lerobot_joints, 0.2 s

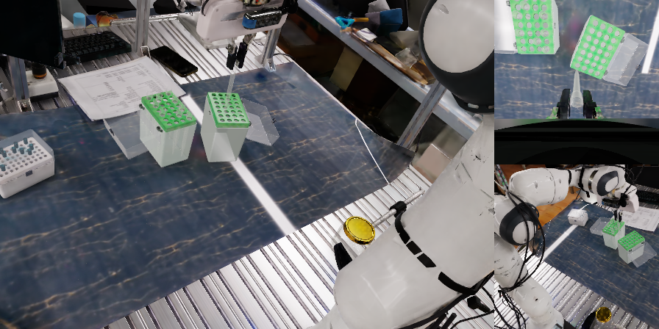R joints -3 0 -3 -116 -2 116 36, 547 -68 303, -2 -2 -100, 6 -100 2, 13. Camera -51 442 774, 49 -53 -69, -55 -80 23
{"j1.pos": -3.4, "j2.pos": 0.4, "j3.pos": -2.9, "j4.pos": -116.3, "j5.pos": -2.0, "j6.pos": 116.3, "j7.pos": 35.8, "grip.pos": 17}

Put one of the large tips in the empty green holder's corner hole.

{"j1.pos": -4.0, "j2.pos": 0.5, "j3.pos": -3.5, "j4.pos": -117.0, "j5.pos": -0.8, "j6.pos": 117.7, "j7.pos": 32.5, "grip.pos": 10}
